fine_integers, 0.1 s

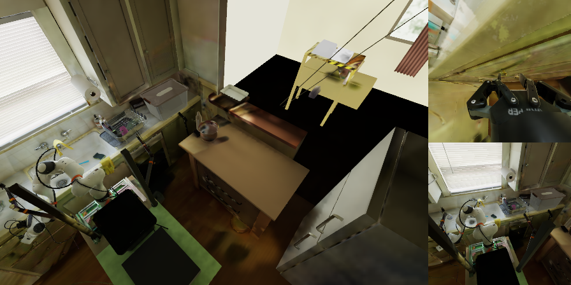R 231 600 -103, 57 49 -66, 1 -81 -59, 50. Camera -1226 -92 1649, 43 -48 -77, -74 -67 0
23075,59964,-10323,-24094,2397,-7571,5050

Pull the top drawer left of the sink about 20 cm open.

21883,61648,-10701,-23811,2216,-7532,5039
